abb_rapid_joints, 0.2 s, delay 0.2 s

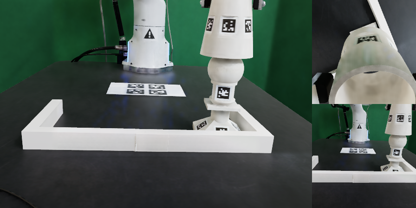R joints 34 18 -26 -114 11 131 74, 594 93 232, 0 1 -100, 47 88 1, 66. Camera 1092 -71 212, -95 9 -30, 8 100 5
MoveAbsJ [33.6,18.2,-26.3,-114.3,11.0,130.7,73.9], vmax, fine, tool0;
g_MoveTo 65.8;

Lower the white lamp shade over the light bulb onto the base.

MoveAbsJ [33.7,18.9,-26.4,-113.1,10.3,130.1,74.5], vmax, fine, tool0;
g_MoveTo 24.7;
